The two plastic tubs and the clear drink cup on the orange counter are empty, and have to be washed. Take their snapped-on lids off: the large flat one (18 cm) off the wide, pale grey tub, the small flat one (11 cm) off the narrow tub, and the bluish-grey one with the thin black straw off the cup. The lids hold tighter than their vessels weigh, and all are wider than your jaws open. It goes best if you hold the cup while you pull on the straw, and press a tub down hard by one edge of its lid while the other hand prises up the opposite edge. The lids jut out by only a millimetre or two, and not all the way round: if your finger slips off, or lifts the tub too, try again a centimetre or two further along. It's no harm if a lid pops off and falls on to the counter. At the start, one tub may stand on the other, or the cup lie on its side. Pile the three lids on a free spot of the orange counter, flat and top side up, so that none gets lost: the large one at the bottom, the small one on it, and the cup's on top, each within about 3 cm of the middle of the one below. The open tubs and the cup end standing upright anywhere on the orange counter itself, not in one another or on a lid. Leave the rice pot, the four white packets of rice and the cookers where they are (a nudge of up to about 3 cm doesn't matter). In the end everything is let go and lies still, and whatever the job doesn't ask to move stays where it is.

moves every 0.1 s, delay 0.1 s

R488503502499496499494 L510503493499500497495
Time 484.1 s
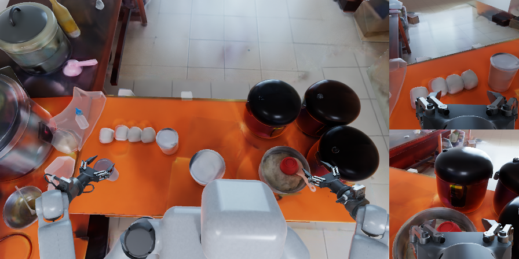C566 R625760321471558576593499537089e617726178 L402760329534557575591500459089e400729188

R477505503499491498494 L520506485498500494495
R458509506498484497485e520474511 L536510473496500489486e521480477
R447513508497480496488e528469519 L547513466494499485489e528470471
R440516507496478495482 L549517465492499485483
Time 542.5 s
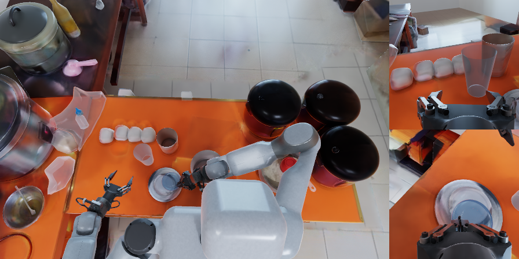C566 R475809307441580491457478588004e597700327 L415792322529546584594504466086e402712183

R499491500
R500493501
R500495501e499492499
R500497500e498493500
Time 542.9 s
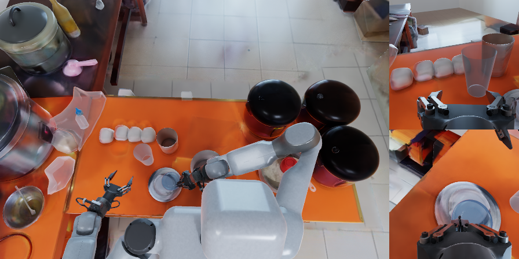C566 R475807307441580491457478588004e597698326 L415792322529546584594504466086e402712183

hold
R499499498
R499498498
R499498498
hold
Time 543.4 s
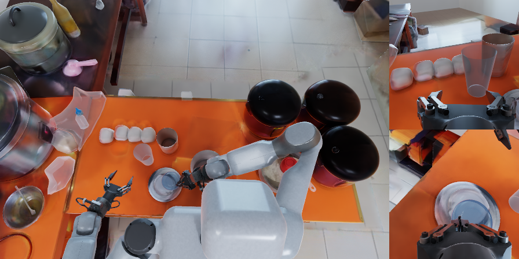C566 R475807307441580492457478588004e596697327 L415792322529546584594504466086e402712183

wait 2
R496500498
R492500497
R486500494
R481501493
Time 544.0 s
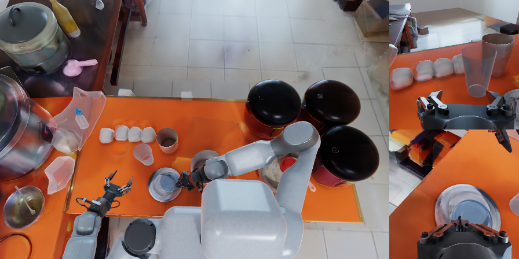C566 R472806306441580492457478588004e594698328 L415792322529546584594504466086e402712183

R482502492
R485504494
R492506497500500500514
R497507499
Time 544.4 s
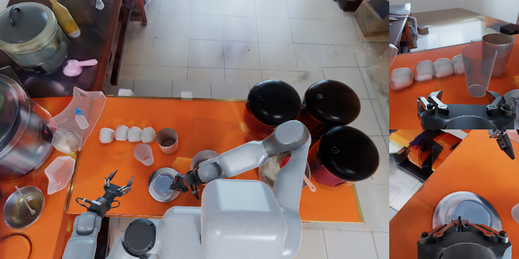C566 R466807304440580491457478588006e589700330 L415792322529546584594504466086e402712183

R500506501500500500514
R500503501500500500506
hold
hold
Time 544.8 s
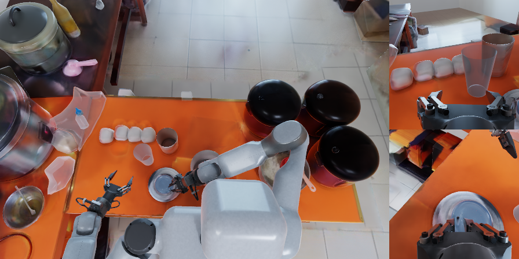C566 R466809304440580491457478588020e588701330 L415792322529546584594504466086e402712183

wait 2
R503496502500500500510
R506492502500500500510
R511481504500501500506
R515473504
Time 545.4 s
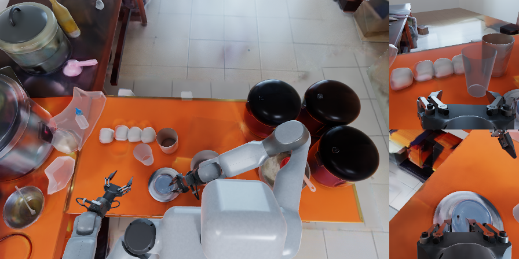C566 R468806303441580491457479588029e591698328 L415792322529546584594504466086e402712183

R514465506
R513460506
R510460506e518465484
R509464506e515466484
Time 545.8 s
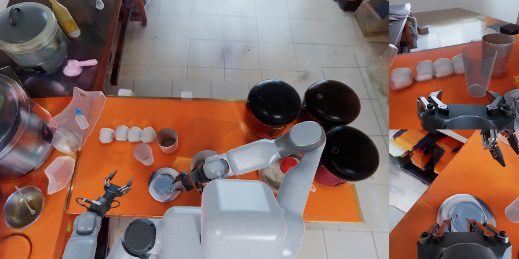C566 R473792304441580490457479588029e599688324 L415792322529546584594504466086e402712183

R507473505
R505480504
R503489502
R501496502
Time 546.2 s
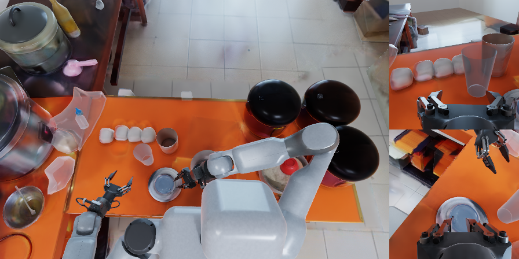C566 R475784305441580491457478588029e602681320 L415792322529546584594504466086e402712183

hold
hold
hold
hold
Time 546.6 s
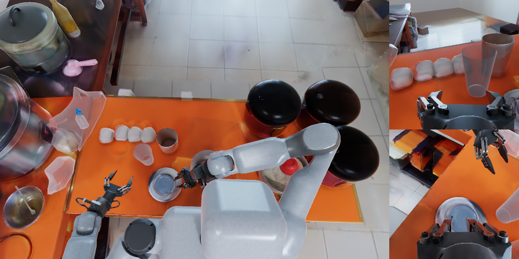C566 R475784305441580491457478588029e602681319 L415792322529546584594504466086e402712183

hold
hold
hold
hold
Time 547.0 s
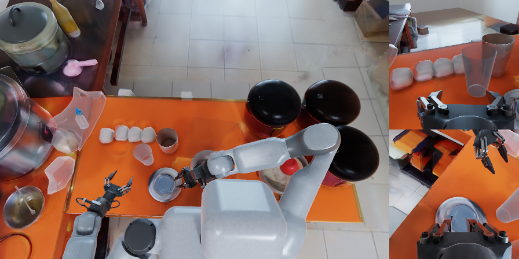C566 R475784305441580491458478588029e603681319 L415792322529546584594504466086e402712183

hold
hold
hold
hold
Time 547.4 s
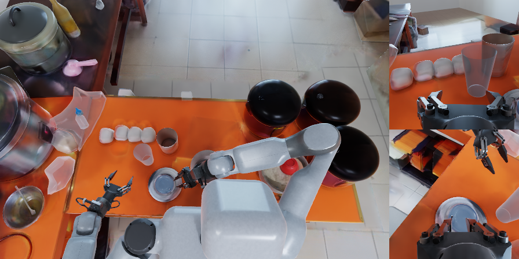C566 R475784305441580491458478588029e603681319 L415792322529546584594504466086e402712183

done
